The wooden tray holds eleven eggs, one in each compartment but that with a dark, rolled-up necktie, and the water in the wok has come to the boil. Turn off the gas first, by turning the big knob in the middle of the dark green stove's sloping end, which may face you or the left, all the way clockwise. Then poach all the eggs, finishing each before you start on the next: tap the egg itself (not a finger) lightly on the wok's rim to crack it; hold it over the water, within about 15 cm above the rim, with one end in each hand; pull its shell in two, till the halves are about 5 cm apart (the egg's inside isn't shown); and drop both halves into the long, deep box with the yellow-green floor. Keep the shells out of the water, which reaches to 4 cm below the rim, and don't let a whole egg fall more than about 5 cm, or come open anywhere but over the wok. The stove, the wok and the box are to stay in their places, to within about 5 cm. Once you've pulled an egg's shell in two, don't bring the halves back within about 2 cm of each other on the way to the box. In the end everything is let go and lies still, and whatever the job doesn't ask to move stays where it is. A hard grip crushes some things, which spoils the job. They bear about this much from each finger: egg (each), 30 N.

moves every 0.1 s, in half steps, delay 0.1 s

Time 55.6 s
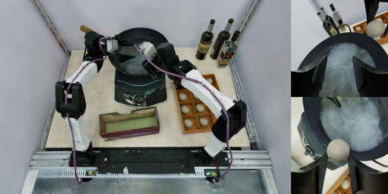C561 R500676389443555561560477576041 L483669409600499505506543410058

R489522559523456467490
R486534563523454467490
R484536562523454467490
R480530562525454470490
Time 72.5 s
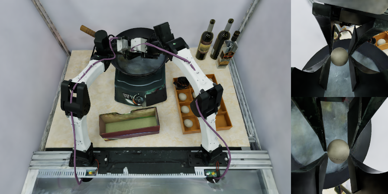C561 R495676414434559547503439579041 L494669410600499506506546412040

R529504507 L468468487
R535504508 L462462484
R543504511 L456456483
R543504485494512497490 L446454455500498502490
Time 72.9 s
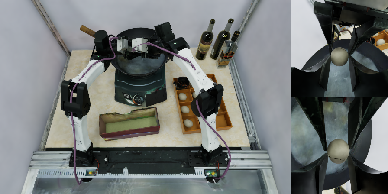C561 R495676413432558545502440580041 L494669410600499506505545411040

R543504458490520496490 L437452427499496504490
R545502444487528494490 L433452412501496506490
R549490433487538492490 L430442402505496507490
R555490436485546490490 L430442402507494505490
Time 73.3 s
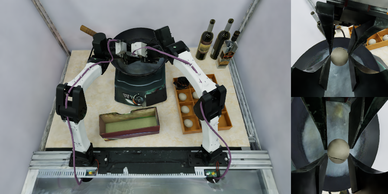C561 R493677405429558540501444583041 L491669402600503506505539408040

R564508431478552486490 L431462398505492507490
R570520454478550484490 L442474422503492505490
R546516438479542491490 L456490422499496506490
R525508419479538495490 L466508418494496509490
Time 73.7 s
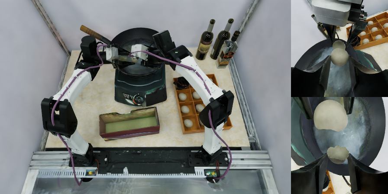C561 R498677398440564548514449585041 L483662390599505510507542410040

R514504397478536497490 L462522407488496510490
R513494415484530497490 L466514422493496509490
R521496418484532499490 L466510420495494507490
R527506421482536497490 L464520419495494507490
